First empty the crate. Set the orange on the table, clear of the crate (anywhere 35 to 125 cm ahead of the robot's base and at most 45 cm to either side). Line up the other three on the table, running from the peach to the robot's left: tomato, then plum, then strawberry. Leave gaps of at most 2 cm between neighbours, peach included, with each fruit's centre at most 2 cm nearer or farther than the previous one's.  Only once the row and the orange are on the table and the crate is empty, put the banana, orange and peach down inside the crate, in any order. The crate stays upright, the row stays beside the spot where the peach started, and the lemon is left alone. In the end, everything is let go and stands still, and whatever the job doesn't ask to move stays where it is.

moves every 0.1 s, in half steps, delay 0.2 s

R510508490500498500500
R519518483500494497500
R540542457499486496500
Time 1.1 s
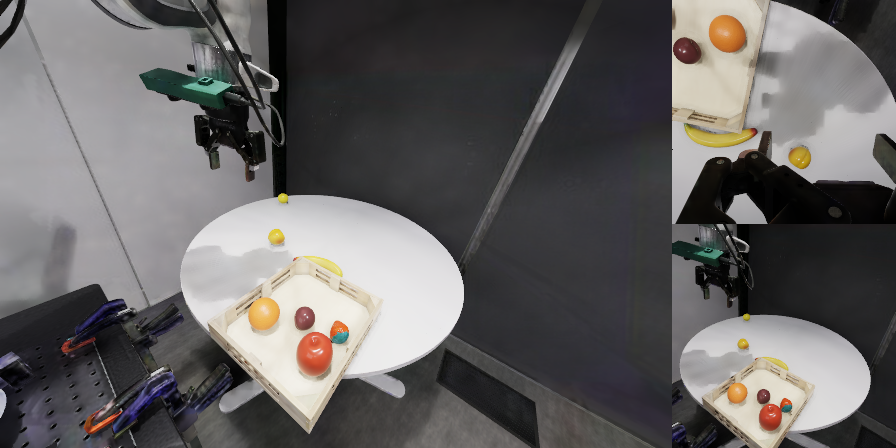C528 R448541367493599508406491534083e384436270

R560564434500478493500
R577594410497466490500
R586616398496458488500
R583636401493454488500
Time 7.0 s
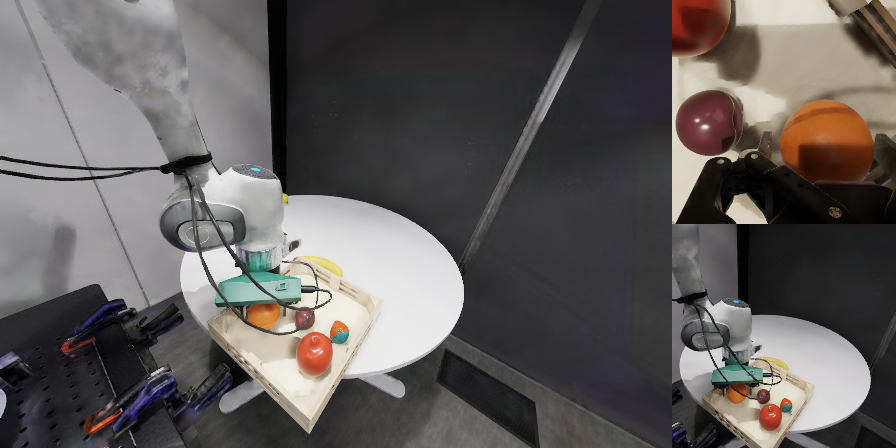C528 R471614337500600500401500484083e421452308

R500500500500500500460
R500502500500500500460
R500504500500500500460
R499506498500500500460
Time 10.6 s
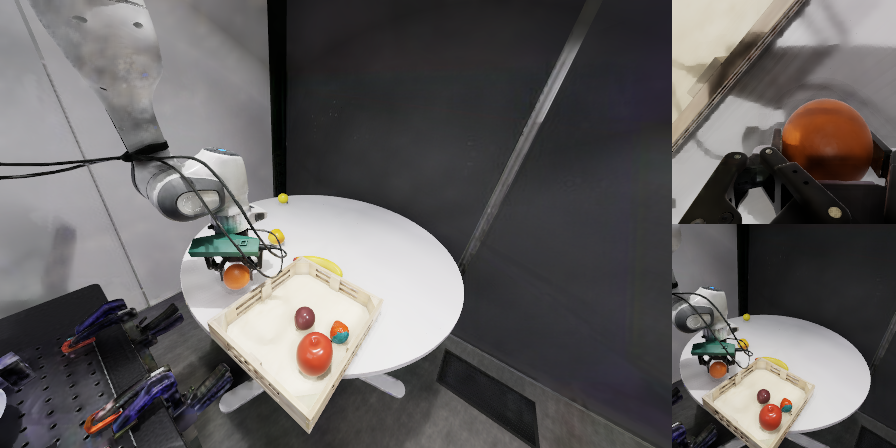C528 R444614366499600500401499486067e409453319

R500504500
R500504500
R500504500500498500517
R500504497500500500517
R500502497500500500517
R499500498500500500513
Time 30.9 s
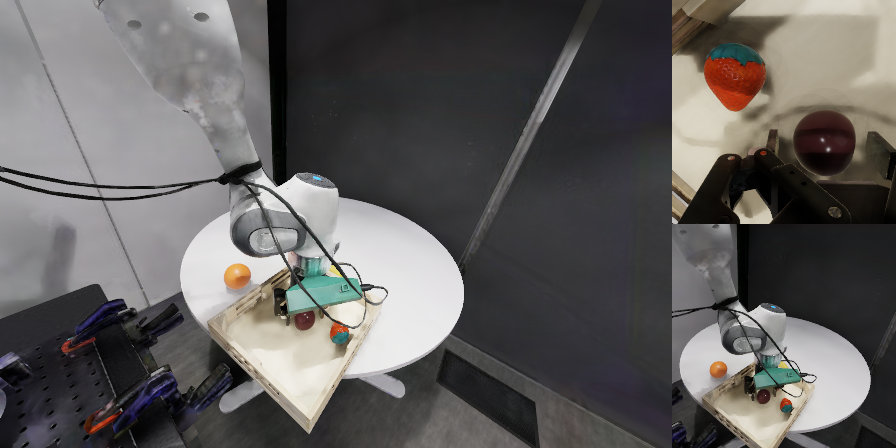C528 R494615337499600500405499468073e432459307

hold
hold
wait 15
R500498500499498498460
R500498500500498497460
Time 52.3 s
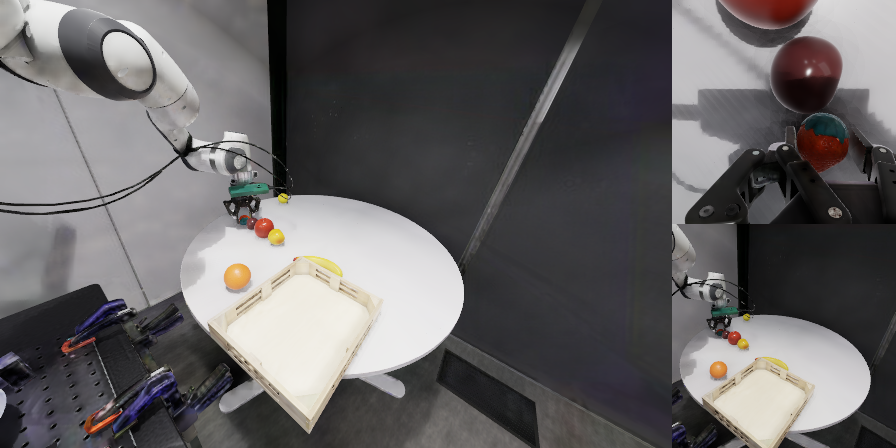C528 R417617454500600500417500444054e401493351

R497466490497500502505
R499422488
R499382488
R514352472
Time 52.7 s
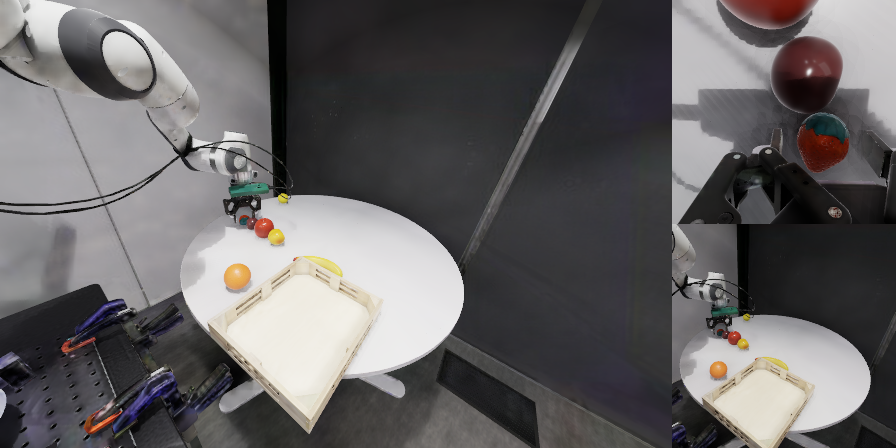C528 R418616454500600500417501444067e401492351

R527338454495500504500
R560358421495500504500
R586384396495498504500
R593426385494498505500
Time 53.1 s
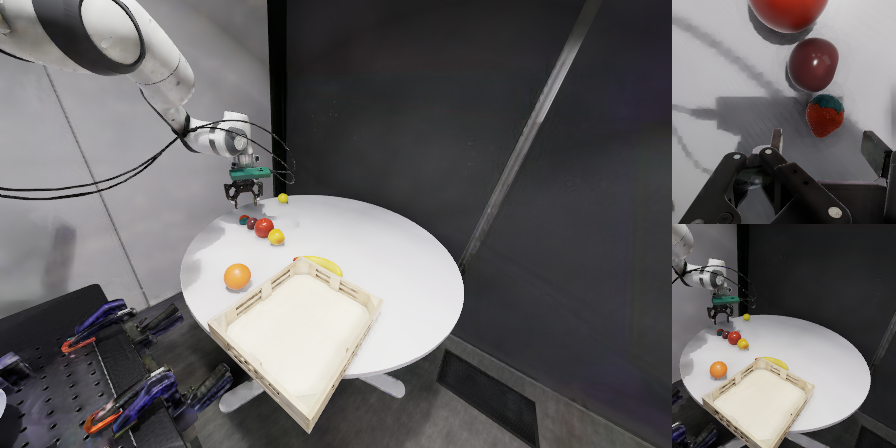C528 R422596455502600502416502446067e402482346

R589454383494496505500
R561476402496496505500
R537486423496496505500
R508488451499496506500
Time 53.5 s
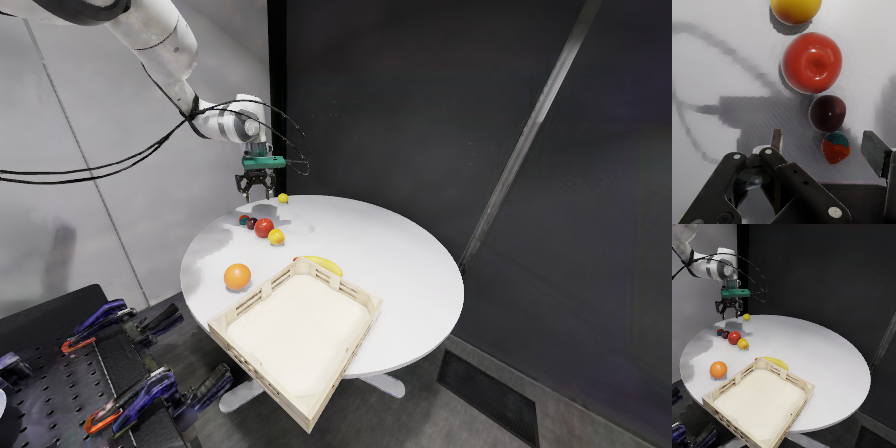C528 R439588443502600500416502446067e406472339

R491488469501496504500
R484486482504494505500
R482486486504496505500
R483484488504496505500
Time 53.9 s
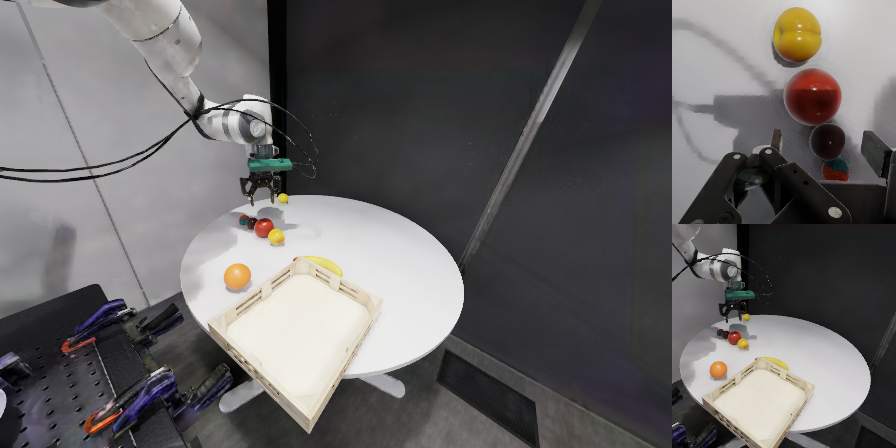C528 R442588438502600499416501446067e408469337

R483484488501496504500
R486486488
R490488493
R494494495
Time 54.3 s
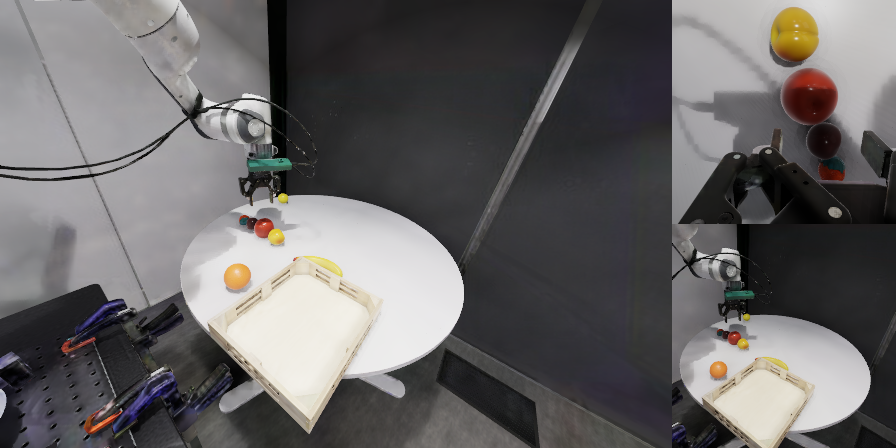C528 R441587437501600500417500445067e407468336

R496500498
hold
R501504502
R502504503
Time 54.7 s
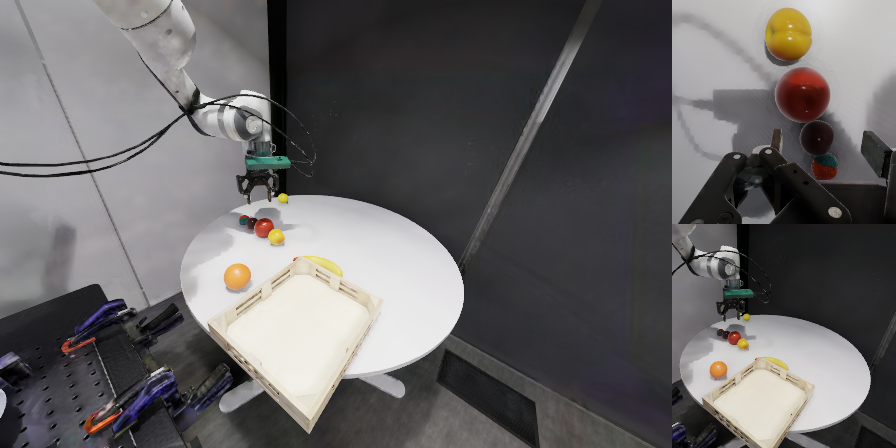C528 R440586436500600500417500444067e407466335

R502502503
R502502503
R502502503
R502502503
R502502503
R502502503
R502502503
R502502503
R502502503
R502502503
R502502503
R502502503
R502502503
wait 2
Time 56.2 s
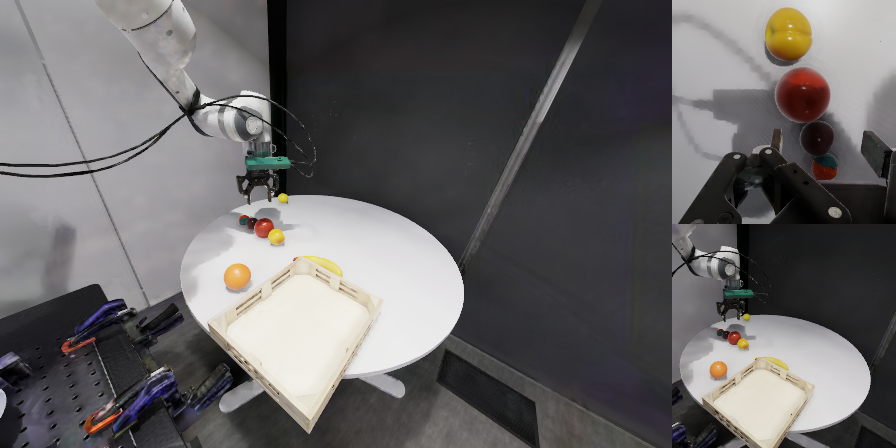C528 R440586436500600500417500444067e407466335

hold
hold
hold
R511508491500500500516
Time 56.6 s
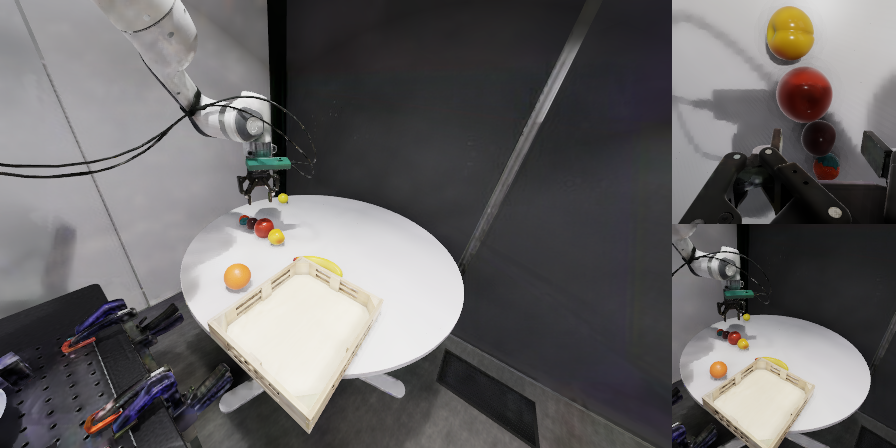C528 R440586437500600500417500445067e407467335

R523516484503500500516
R542532470503500500514
R555544457503500500505
R562556452
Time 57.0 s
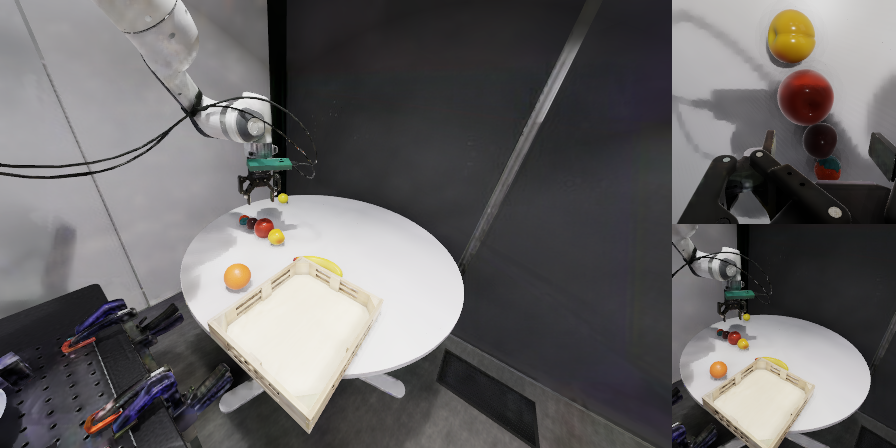C528 R442587436500600500417499445081e408467335

R561562451
R556568454
R549570459
R540578467506498498500
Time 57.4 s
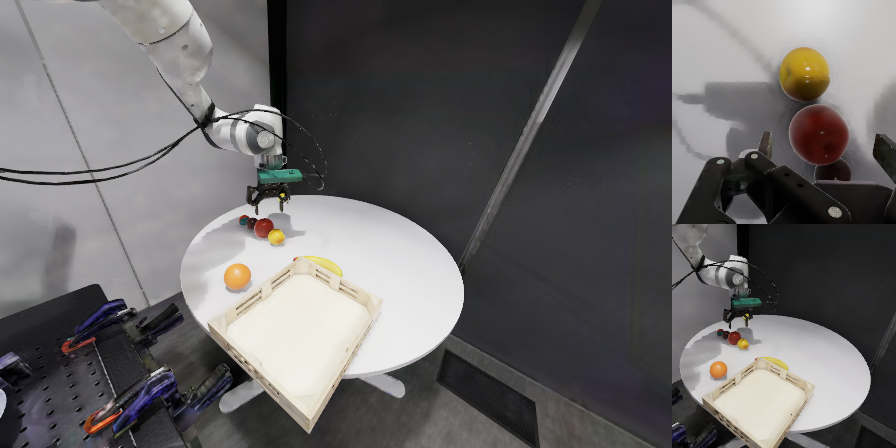C528 R452595429499600499416499445083e413469335

R532582476506498498500
R519576485505498496500
R509568493505498496500
R502552496
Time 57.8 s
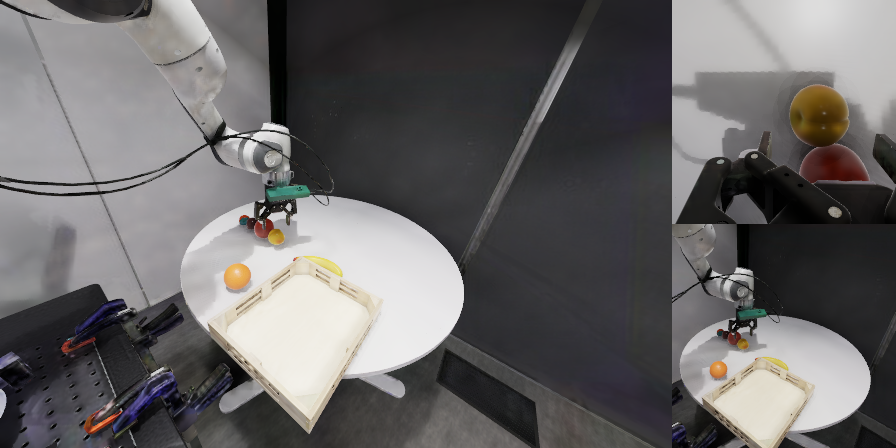C528 R458606424499600499416499445083e417473336

R499540496502498499500
R500522497
R503510500
R504502505
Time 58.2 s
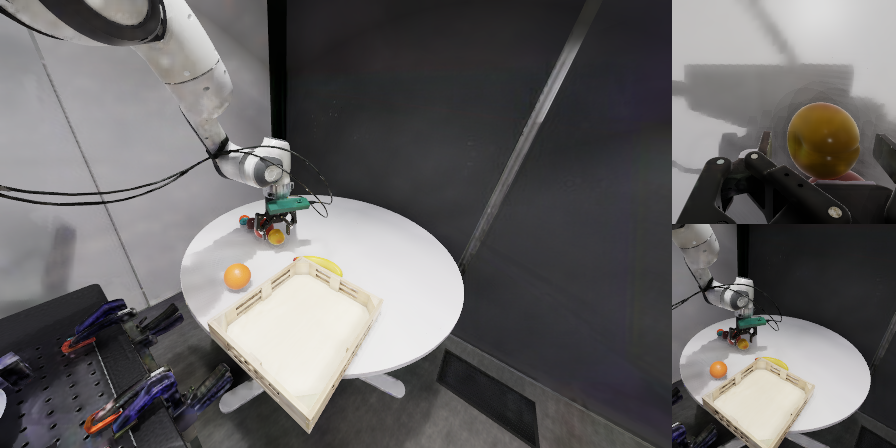C528 R458615422498600499416498445083e418477338

R505498506
R504500505
hold
hold
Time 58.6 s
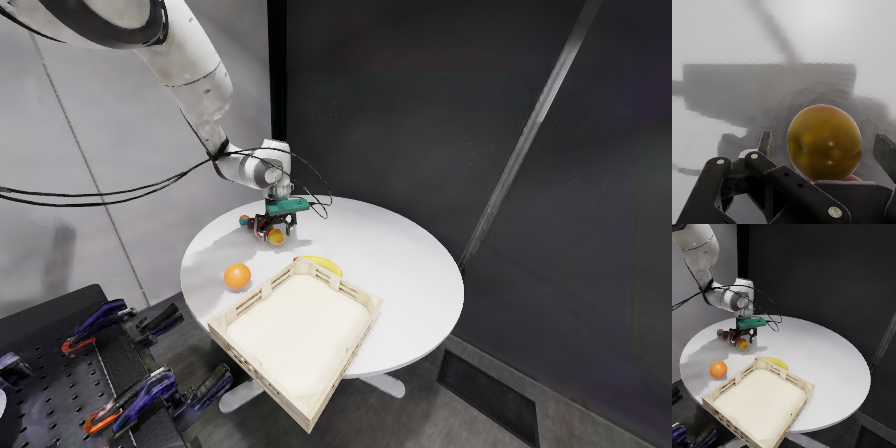C528 R458615422499600500417499445083e418478338

hold
R496502498
R498502497
hold
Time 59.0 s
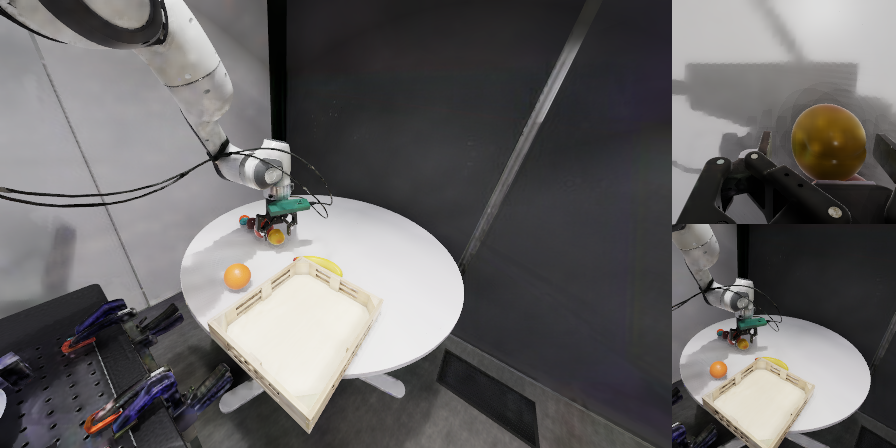C528 R459615423499600500417500444083e418478338

hold
hold
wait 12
R500498500500500500460
R500498500500500500460
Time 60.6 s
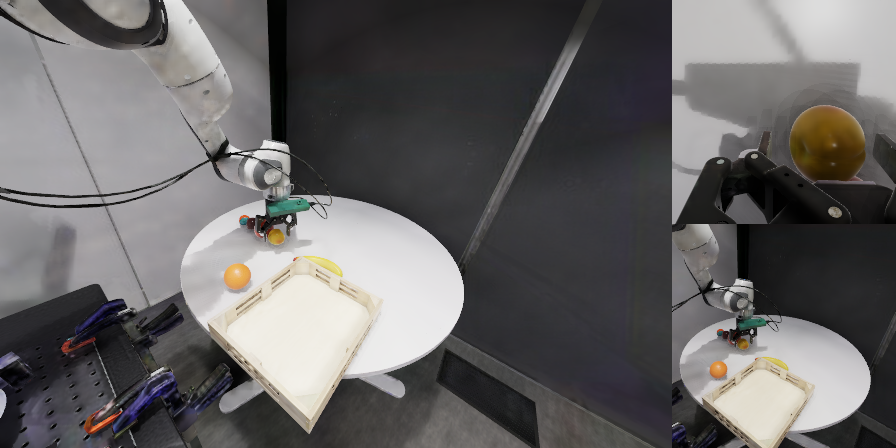C528 R458616423499600500417500444083e418478338

R500498500500500500460
R500500500500500500460
R500500500500500500460
R499502498500500500460
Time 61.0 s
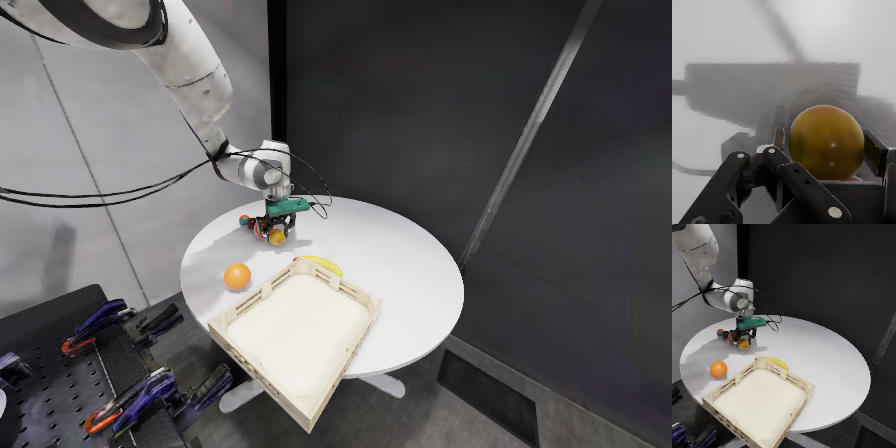C528 R459616423500600500417500444056e418478338

R498484494498500501460
R497466490497500502460
R505432474497498502460
R514404456
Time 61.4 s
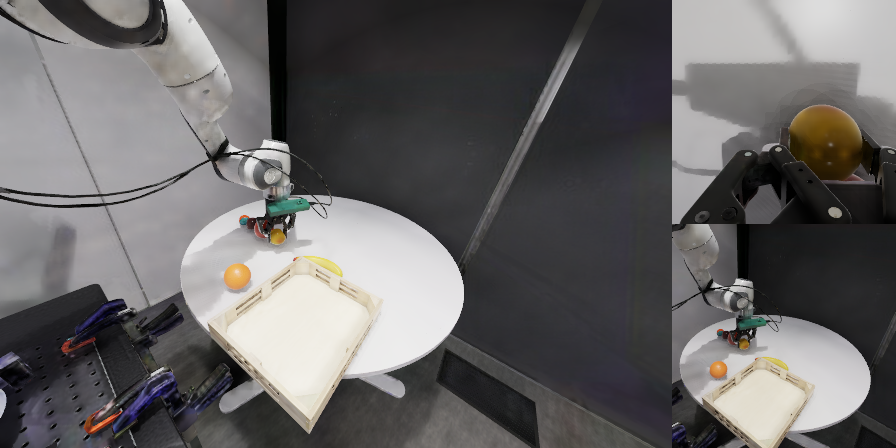C528 R459615423500600500417500444055e418476337

R534396416497496502490
R551400382497492502490
R562426351497490502490
R567450335497488502490
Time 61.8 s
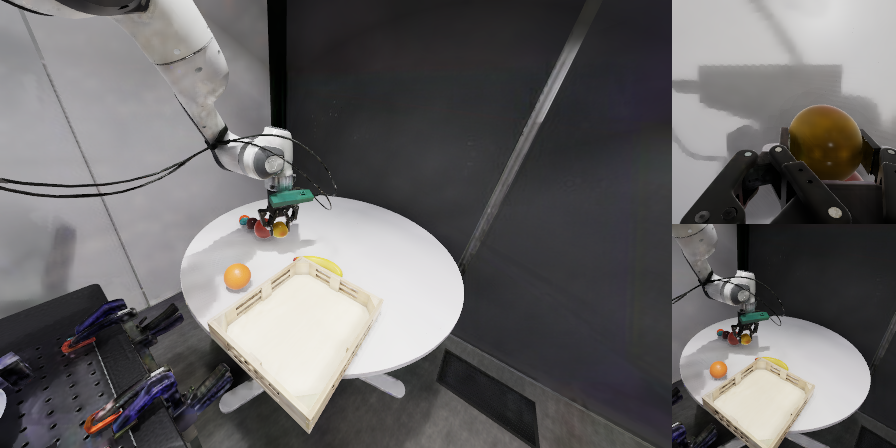C528 R464603417501600502418501443055e418469331

R564472331497486502490
R564486337498486501490
R565494341501484502490
R565498346503484500490
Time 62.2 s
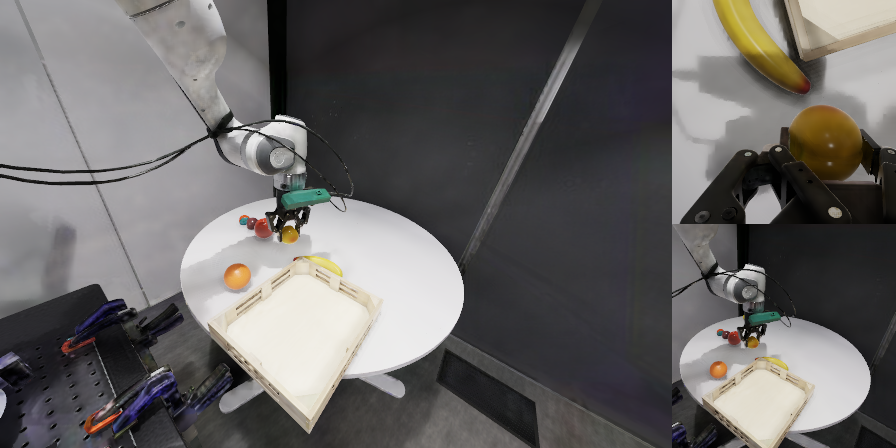C528 R475597396500600499421499439055e420460321

R567512355502486499490
R566526363503488498490
R553548398503490498490
R540564431503492498490
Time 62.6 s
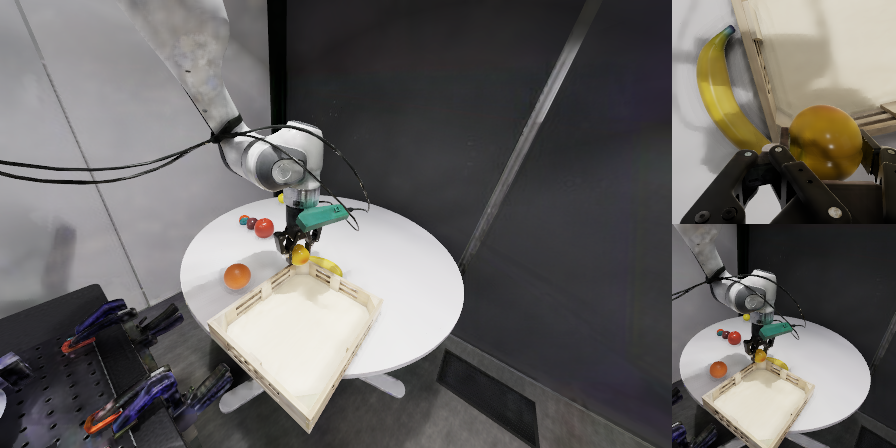C528 R487599369500600500425499433055e424456311

R524568469503494498490
R515570496
R510562510
R508552514
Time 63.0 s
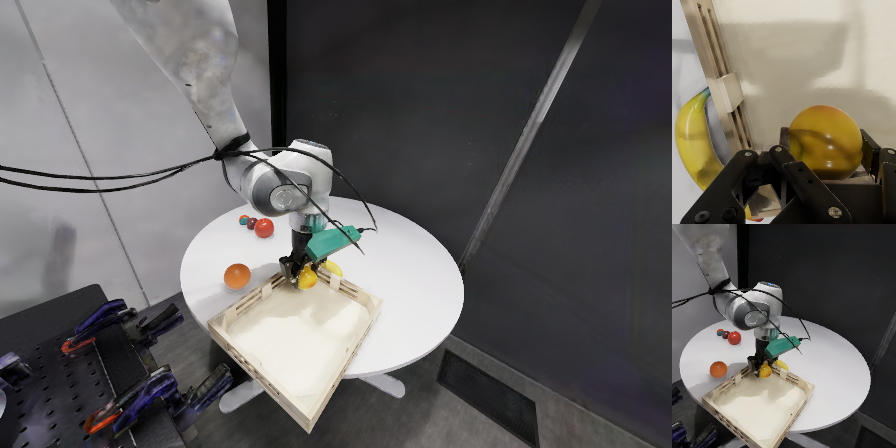C528 R491607359501600501427501431055e429457309

R508540514498498501490
R507532512
R511524514
R512518516
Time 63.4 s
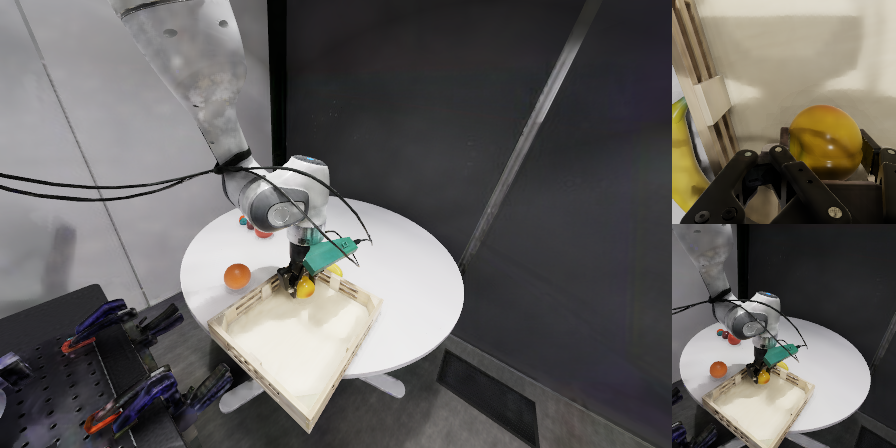C528 R490613358500600500427500431055e431460310

R515514516
R515512516
R515510516
R514510515
